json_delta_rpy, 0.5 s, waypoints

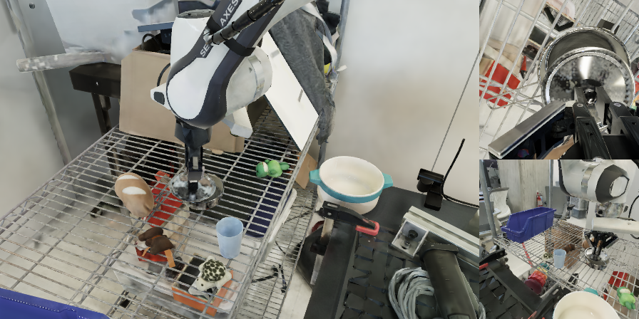R 641 -89 53, 8 6 -99, -57 82 0, 17. Camera 286 401 564, 36 -71 -61, -89 -45 0

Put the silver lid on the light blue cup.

{"arm": {"position": {"x": -96.3, "y": 63.5, "z": 56.9}, "rotation": {"roll": -2.6, "pitch": 3.4, "yaw": 13.7}, "grip": 0.00}}
